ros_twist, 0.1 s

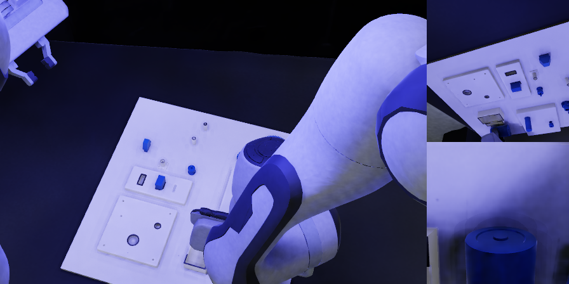R 218 -29 35, -21 4 -98, -20 -98 0, 32. L 454 323 241, -40 -59 -71, 83 -56 0, 28. Camera -126 13 958, 54 3 -84, 5 -100 0

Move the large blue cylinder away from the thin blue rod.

right_twist: {linear: {x: 0.002, y: -0.001, z: 0.013}, angular: {x: 0.00, y: 0.00, z: 0.00}}
right_gripper: {position: 0.027}
left_twist: {linear: {x: 0.000, y: 0.000, z: 0.000}, angular: {x: 0.00, y: 0.00, z: 0.00}}
left_gripper: {position: 0.030}
